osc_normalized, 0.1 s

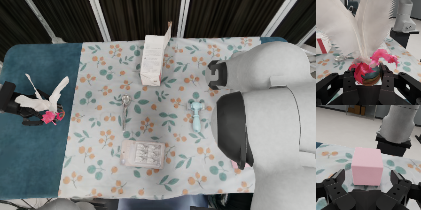R 334 -317 63, -89 -13 -45, -22 97 14, 85. L 361 381 136, -7 -94 -32, -100 8 0, 40. Camera 152 -10 844, 36 3 -93, 9 -100 0

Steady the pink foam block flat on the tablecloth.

[-0.036, -0.003, -0.014, -0.003, -0.005, 0.001, -1.00, 0.000, 0.000, 0.000, 0.000, 0.000, 0.000, 1.00]
